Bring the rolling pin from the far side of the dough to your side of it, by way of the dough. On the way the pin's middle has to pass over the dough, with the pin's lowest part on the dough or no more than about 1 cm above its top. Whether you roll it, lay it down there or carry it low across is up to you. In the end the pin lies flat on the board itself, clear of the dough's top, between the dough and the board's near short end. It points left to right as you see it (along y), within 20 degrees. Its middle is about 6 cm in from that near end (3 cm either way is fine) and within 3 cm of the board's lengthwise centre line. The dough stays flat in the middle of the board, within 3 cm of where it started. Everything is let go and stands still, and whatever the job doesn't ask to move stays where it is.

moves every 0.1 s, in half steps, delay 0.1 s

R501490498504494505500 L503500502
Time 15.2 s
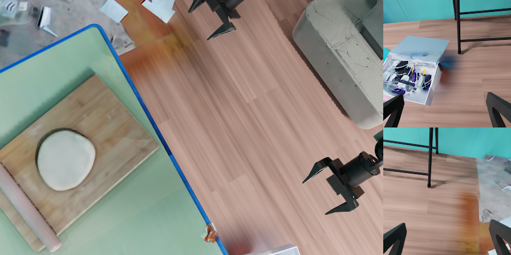C578 R505752373430560461444489582090e635721451 L578753257438562452448514584090e702721344 E500531

R504482493507490507500 L504496505
R505464492515482514500 L509496508
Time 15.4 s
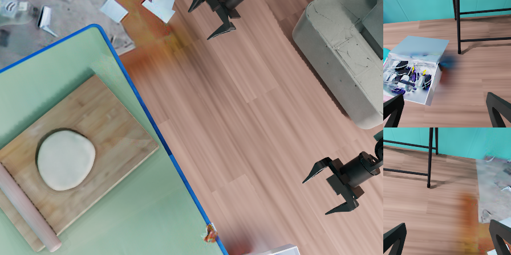C578 R504750372430559460442486581090e634721453 L578753257438562452448514584090e703721344 E500531

R508452488519478519500 L513496509
R509444487522474521500 L517498514
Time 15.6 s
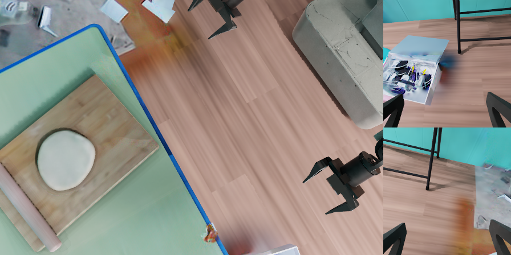C578 R505745370429557458438477575090e631720458 L579754257438562452448514585090e703721344 E500531

R507442490523476520500 L517496514
R504438486524476518500 L518496512
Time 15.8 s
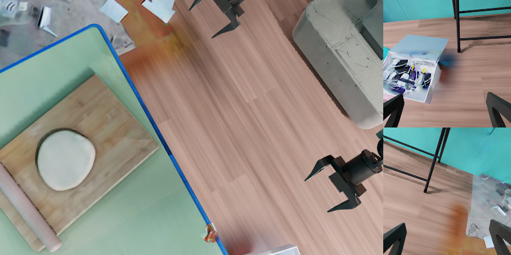C578 R507739369429555456433467567090e626719464 L580754259438562452448513585090e705721345 E500531

R502432482524476518500 L520496513
R502430478524474515495 L520498513
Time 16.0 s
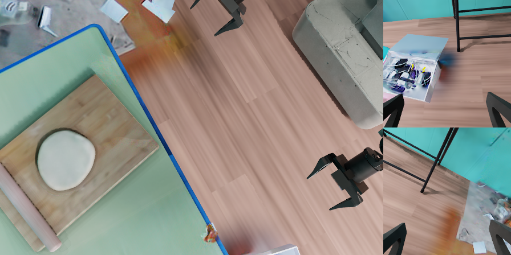C578 R507733366430555455430458558090e620717469 L582754260438562452449513585090e707721346 E500531

R500428478525474514495 L520496513
R495452490515486510500 L515496510
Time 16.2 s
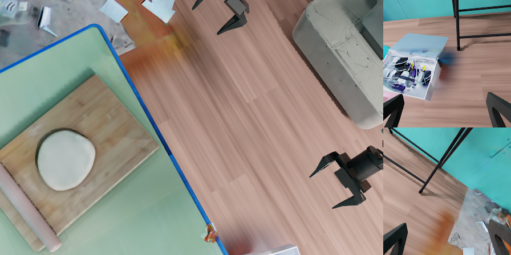C578 R509726363432556453427451547084e612714473 L584754261438562452449513585090e708721347 E500531

R494450487516486508500e445478515 L515494510
R505448477520482506500 L517494511
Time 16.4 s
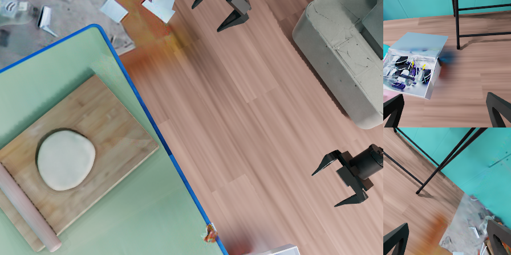C578 R507721363431555453427445542084e606711475 L585754262438562452449513585090e710721348 E500531

R512462474515482503500 L513496509
R491438480515484507500 L515498510
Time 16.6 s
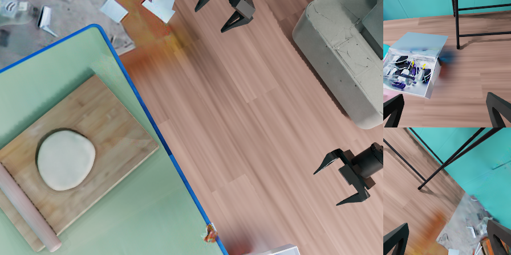C578 R511717358436559450423444531084e600709476 L586754263438562452449513585090e711721349 E500531

R492438478519482503500 L518494509
R498450477518482502500 L515494510
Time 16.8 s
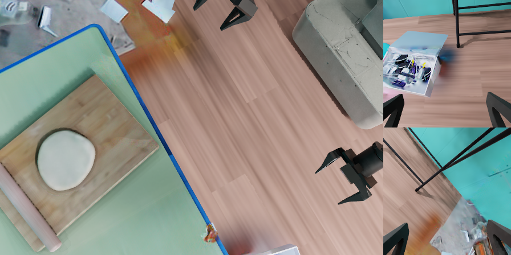C578 R510713357439562451422442523084e593705477 L587754263438562452449513585090e712721350 E500531

R490436475514482504496e441474481 L517496511
R494436472519480500500e451482461 L517494511
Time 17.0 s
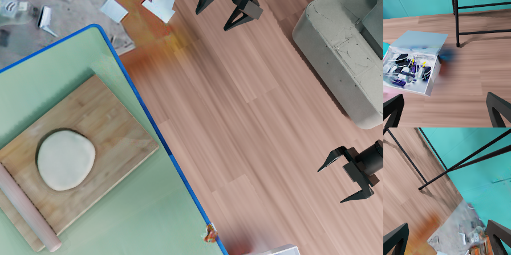C578 R509707355441564451422439514083e586701476 L589754264438562453449513585090e714721351 E500531

R503452469513484499500 L515494510
R502448461511484498500 L515494510
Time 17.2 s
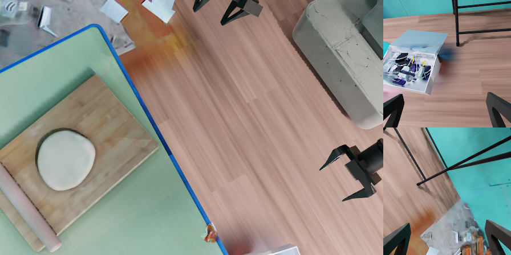C578 R510702352445567451421439506080e581699473 L590754265438562453449513585090e715720351 E500531

R500444460518480495500 L517494511
R501454469518482495500 L515494510
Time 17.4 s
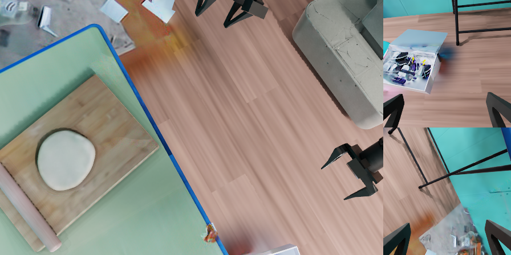C578 R513699348451572450419442497080e576696470 L591754266438562453449513585090e716720352 E500531

R487436465518482498500e428452456 L517496511
R484428461519480496500e427448443 L518494509
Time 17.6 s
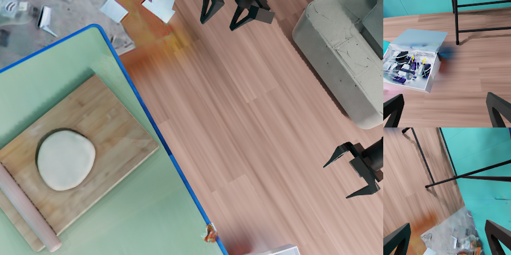C578 R512695346455576453418444488080e569691467 L593754267438562453449513585090e718720353 E500531

R489444462512484496500 L515494507
R502450453513482491495 L516494508
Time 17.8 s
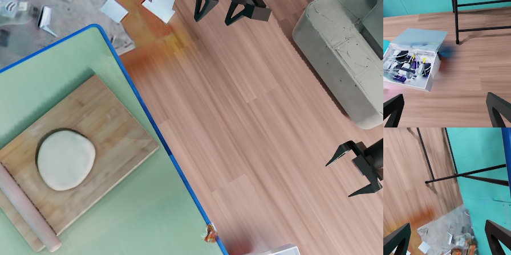C578 R510687342458578454419445481080e563687463 L594754268438562453449513585090e719720354 E500531

R500448452519480489495e447454430 L517494511
R496458462515484491500e463468436 L515494510
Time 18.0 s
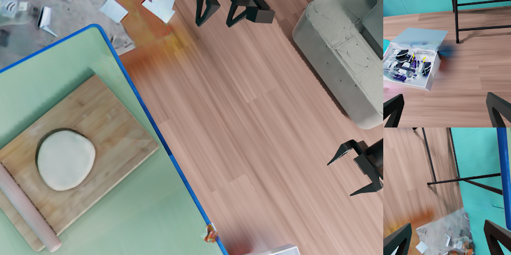C578 R512686339466584457417452471075e558683457 L595754269438562453449513585090e720719355 E500531

R494444451513484491500 L516496508
R501446446518482488500 L518494509
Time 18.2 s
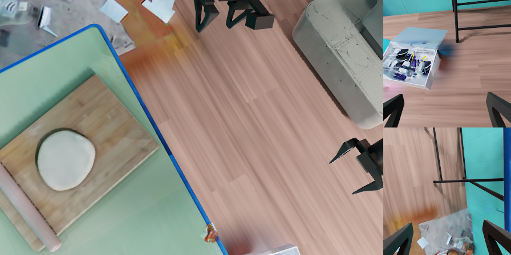C578 R511680335469586459418454466075e555679451 L597754270438562453449513585090e722719356 E500531

R499464457516486489500 L515492507
R493448452516486489500e453428432 L515494510
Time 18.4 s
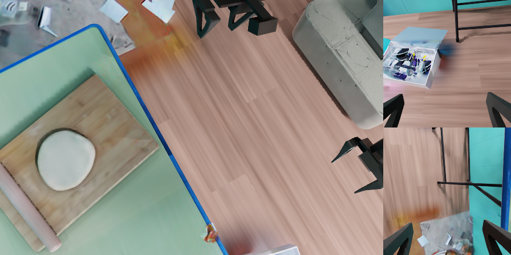C578 R511678332475590464418460458075e551674446 L598754270438562453449513585090e723719357 E500531

R498444444520484487500 L517494511
R499456454516486489500e460422441 L513494509
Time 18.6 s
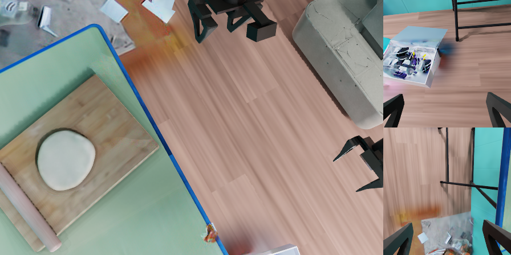C578 R511674328481593468419467452075e547668440 L599754271437562453449513585090e724718357 E500531

R495450445519488489495e460408429 L516496508
R496450447523488486500 L516494508
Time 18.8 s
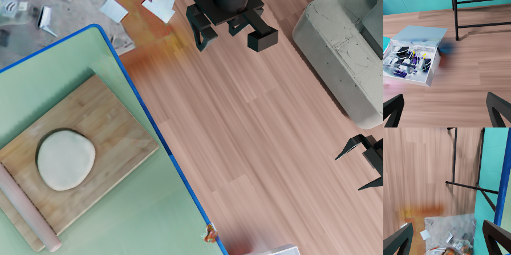C578 R512672324485595472420471448074e545663436 L600754272438562453449513585090e725718358 E500531

R490454456519492489500e471408434 L513492509
R495456452517492492500e471394441 L512494508
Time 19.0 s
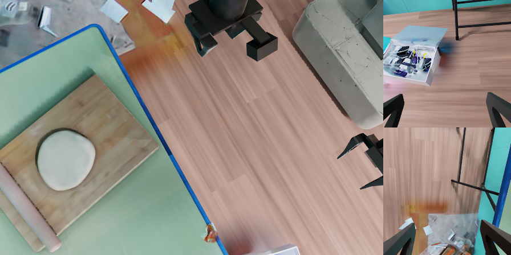C578 R510667320490597480420480443070e541653429 L602754273438562453449514585090e727718359 E500531

R500462460519494493500e474390452 L510494507
R491462466518496495500e481394452 L510494507
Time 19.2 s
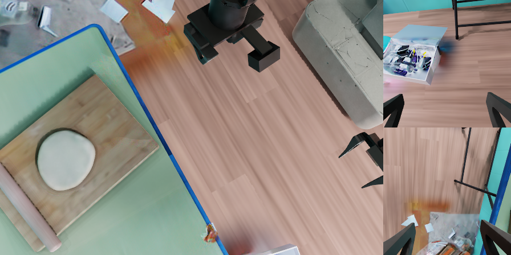C578 R512665316493599485422485440070e539645425 L603754274437562453449514585090e728717360 E500531

R491466470516498494500e488406456 L511494505
R494466472510498495500e493420460 L509494504
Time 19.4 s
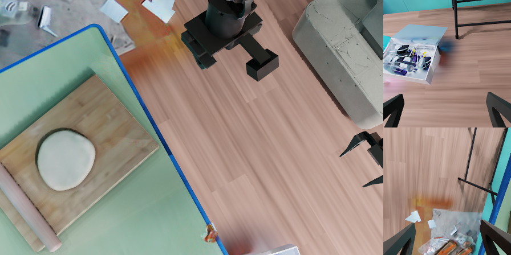C578 R511664314496599491422491438070e538637421 L604754274438562453449514585090e729717360 E500531

R496474481 L503492502
R497484486503500499500 L503492502
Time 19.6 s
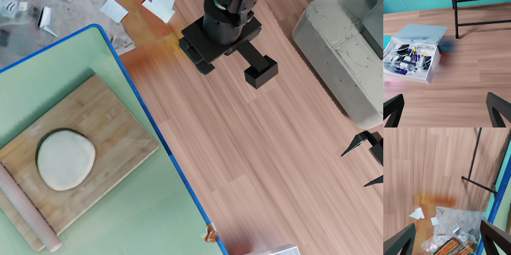C578 R511660312497600492422493437070e538632418 L604754274438562453449514585090e729717360 E500531

R502498489508500495500e500462481 L503492502
R498502489509500497500e500452478 L505492503
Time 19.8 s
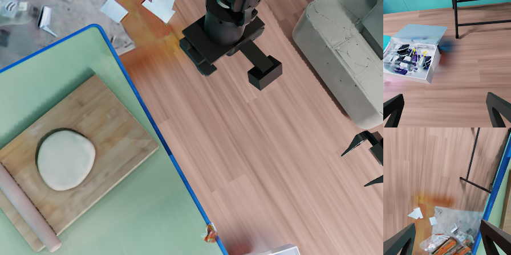C578 R511660312498600495422495437070e538628417 L604754274438562453449514585090e729717360 E500531

R498490484508500498500 L505494503
R497474479504500500500 L505494503
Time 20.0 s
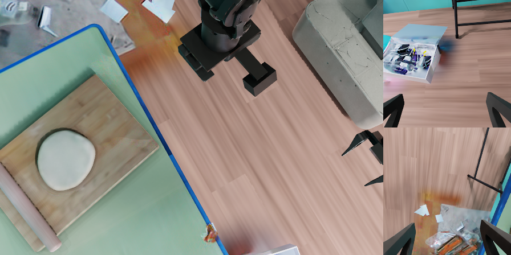C578 R510661311499600499422498437070e538625415 L605754275438562453449514585090e730717361 E500531

R503486485 L504494500
R503500495e499480497 L503492499e507498497
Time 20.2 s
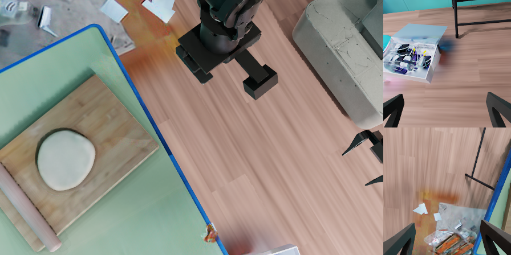C578 R510656309498600499423497437070e538622412 L605754275438562453449514585090e730717361 E500531

R502510501e498488503 L503492499
R496506502 L503492499
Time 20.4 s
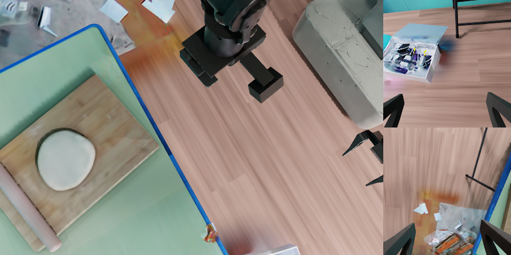C578 R512659309499600500423500436070e538621412 L605754274438562452449513585090e730717360 E500531

R494500501 L499496502
hold
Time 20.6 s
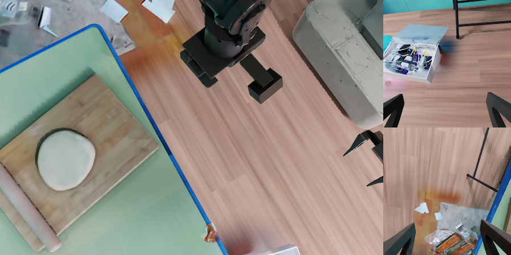C578 R512658309499600500423499436070e538621412 L605753274438562452449514585090e731716360 E500531

hold
hold
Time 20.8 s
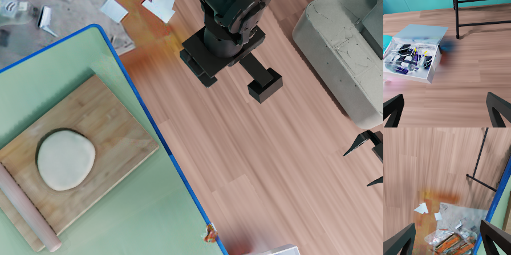C578 R512658309499600500423499436070e538621412 L605753274438562452448513585090e731716360 E500531

hold
hold
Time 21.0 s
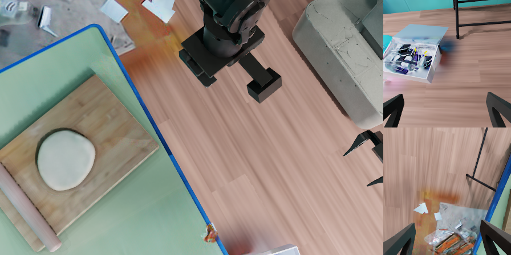C578 R511658309499600500423499436070e538621412 L605753274438562452448513585090e730716360 E500531

B505500500
B510500500
B515500500
B518500500
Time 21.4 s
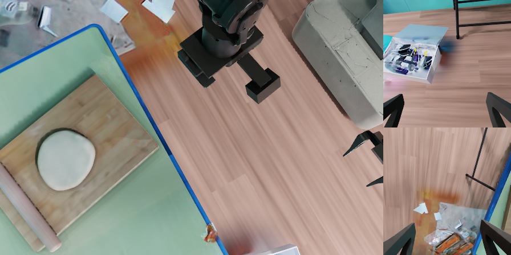C578 R510658308499600500423499436070e537621411 L604753274438562452448513585090e729716359 E500531

B520500500
B520500500
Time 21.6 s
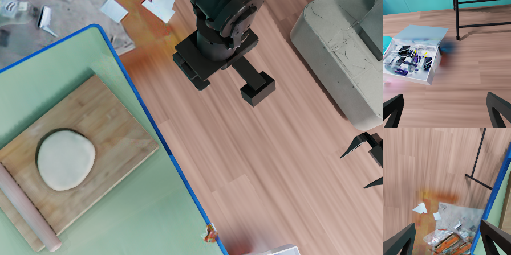C578 R508658307499600500423499436070e535621410 L602753272438562452448513585090e727716358 E500531

B520500500
B520500500
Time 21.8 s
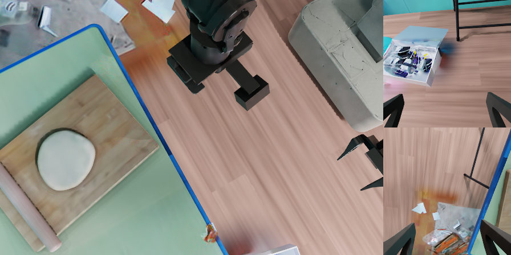C578 R506658305499600500423499436070e533621409 L600753271438562452448513585090e725716357 E500531

B520500500
B520500500
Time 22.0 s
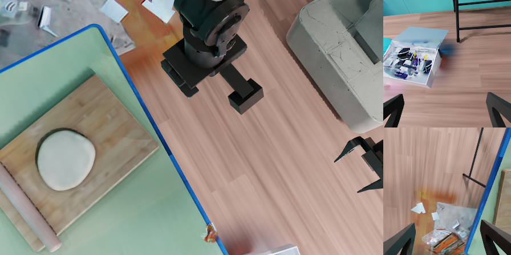C578 R504658304499600500423499436070e531621407 L598753270438562452448513585090e723716355 E500531

B520500500
B520500500
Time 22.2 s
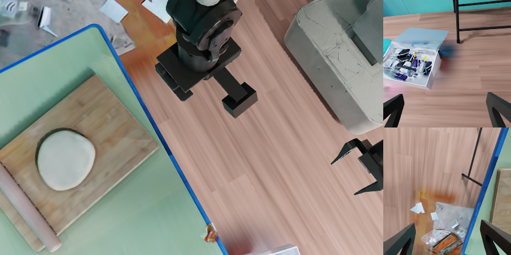C578 R502658302499600500423499436070e529621406 L596753268438562452448513585090e721716354 E500531

B519500500
B519500500
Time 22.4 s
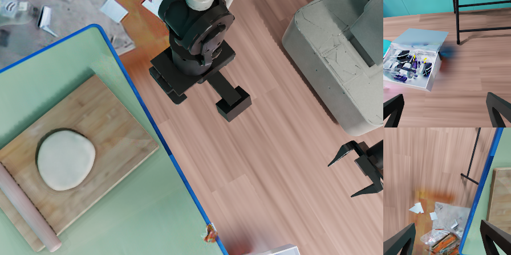C578 R500658301499600500423499436070e527621405 L594753267438562452448513585090e719716353 E500531

B519500500
B520500500
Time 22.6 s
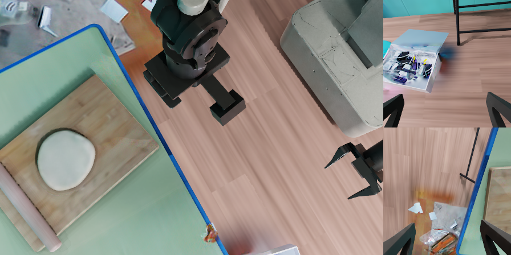C578 R498658300499600500423499436070e525621403 L592753266438562452448513585090e717716351 E500531

B520500500
B520500500
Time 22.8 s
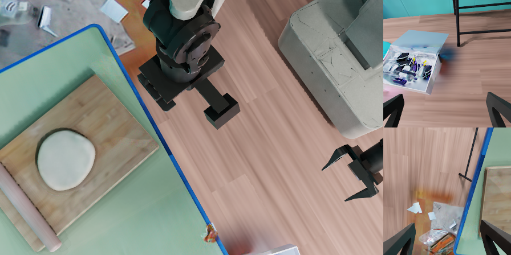C578 R496658298499600500423499436070e523621402 L590753264438562452448513585090e715716350 E500531

B520500500
B520500500
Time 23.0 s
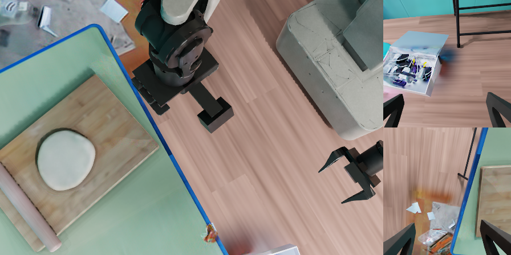C578 R493658297499600500423499436070e520621401 L588753263438562452448513585090e713716349 E500531

B520500500
B520500500
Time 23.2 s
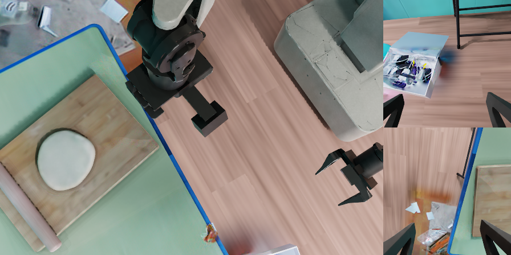C578 R491658296499600500423499436070e518621399 L585753261438562452448513585090e711716347 E500531

B520500500
B520500500
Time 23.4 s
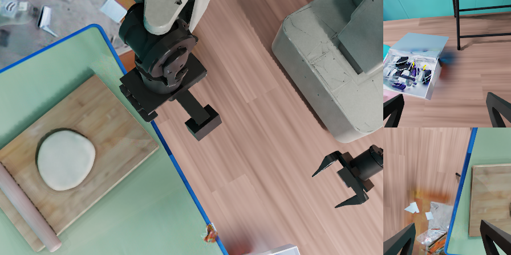C578 R489658294499600500423499436070e516621398 L583753260438562452448513585090e708716346 E500531

B520500500
B520500500
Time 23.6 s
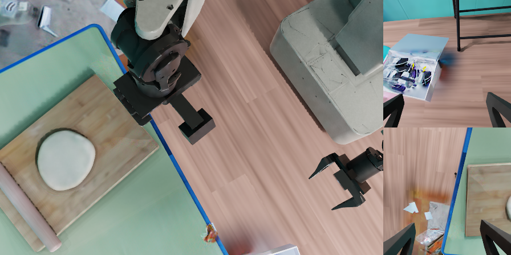C578 R487658293499600500423499436070e514621396 L581753259438562452448513585090e706716345 E500531

B519500500
B519500500
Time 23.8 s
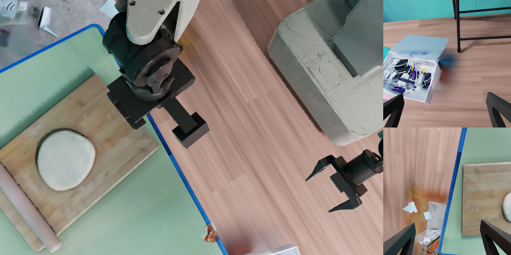C578 R485658292499600500423499436070e512621395 L580753258438562452448513585090e705716344 E500531

B519500500
B520500500
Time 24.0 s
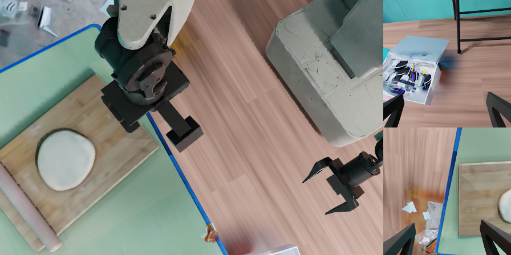C578 R483658290499600500423499436070e510621394 L577753256438562452448513585090e702716342 E500531

B520500500
B520500500
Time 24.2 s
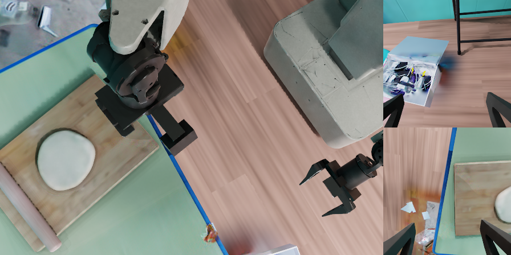C578 R481658289499600500423499436070e508621392 L575753255438562452448513585090e700716341 E500531

B520500500
B520500500
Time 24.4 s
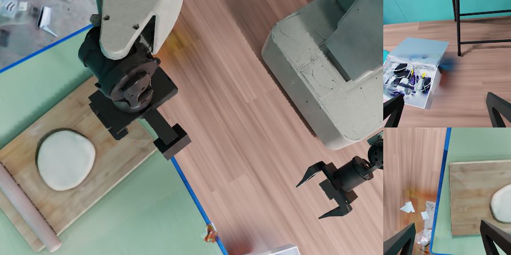C578 R479658288499600500423499436070e506621391 L573753253438562452448513585090e698716339 E500531

B520500500
B520500500
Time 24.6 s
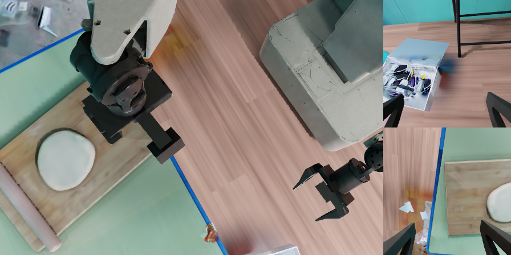C578 R477658286499600500423499436070e504621390 L571753252438562452448513585090e696716338 E500531

B520500500
B520500500
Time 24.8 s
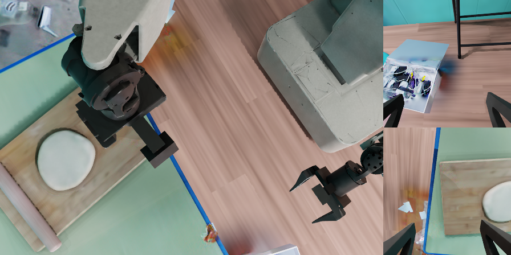C578 R474658285499600500423499436070e501621388 L569753251438562452448513585090e694716337 E500531

B520500500
B520500500
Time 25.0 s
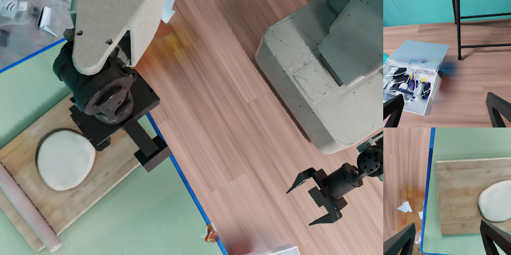C578 R472658283499600500423499436070e499621387 L566753249438562452448513585090e692716335 E500531

B519500500
B519500500
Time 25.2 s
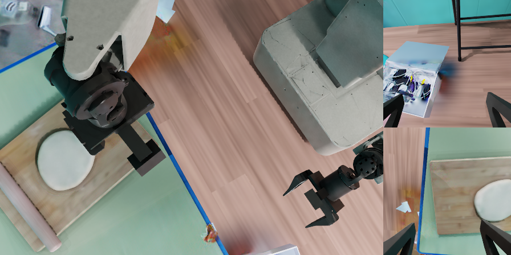C578 R470658282499600500423499436070e497621386 L564753248438562452448513585090e690716334 E500531

B519500500
B520500500
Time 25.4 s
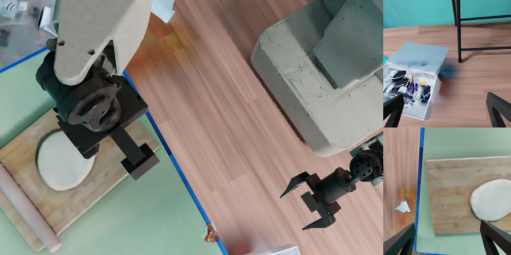C578 R468658281499600500423499436070e495621384 L562753247438562452448513585090e688716332 E500531

B520500500
B520500500
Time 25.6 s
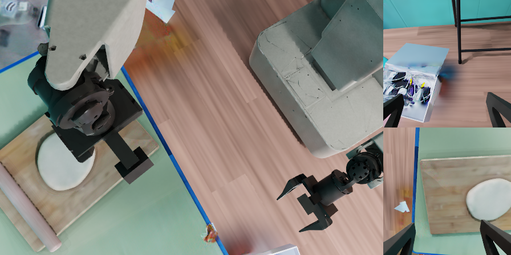C578 R466658279499600500423499436070e493621383 L560753245438562452448513585090e685716331 E500531

B520500500
B520500500
